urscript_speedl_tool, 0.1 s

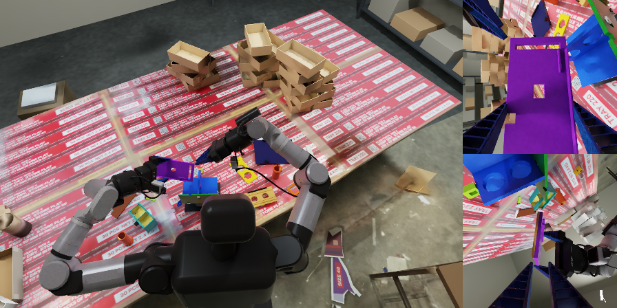R -158 911 565, -80 55 -23, -4 -43 -90, 24. L -282 948 556, 66 49 57, -18 84 -51, 86. Camera 1220, -2 83 55, 100 3 0

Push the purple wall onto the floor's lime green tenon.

speedl(in_tool([-0.020, -0.005, -0.004, -0.01, -0.04, 0.04]), a=5) # right
rq_move(196) # right
speedl(in_tool([0.013, -0.006, -0.002, 0.02, 0.05, 0.02]), a=5) # left
rq_move(143) # left
